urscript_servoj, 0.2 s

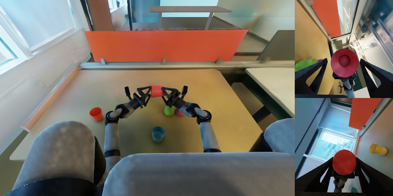R joints 18 4 5 -113 73 52 -23, 536 -33 250, 64 74 20, 31 -2 -95, 60. L joints 19 1 8 -113 70 57 -25, 535 44 248, 64 -74 20, -31 -2 95, 88. Torso joints 698. Base. Camera 64 61 683, 70 -1 -72, -1 -100 0
servoj([0.3170, 0.0639, 0.0805, -1.9683, 1.2699, 0.9076, -0.4001]) # right
rq_move(85) # right
servoj([0.3248, 0.0152, 0.1430, -1.9721, 1.2194, 0.9868, -0.4351]) # left
rq_move(4) # left
set_torso([0.698])
set_base([0.000, 0.000, 0.0000])

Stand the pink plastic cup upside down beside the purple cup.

servoj([0.2819, 0.1209, 0.1258, -1.9730, 1.2700, 0.9406, -0.4001]) # right
rq_move(101) # right
servoj([0.3080, 0.0751, 0.2098, -1.9844, 1.2298, 1.0240, -0.4351]) # left
rq_move(0) # left
set_base([0.000, 0.000, -0.0001])
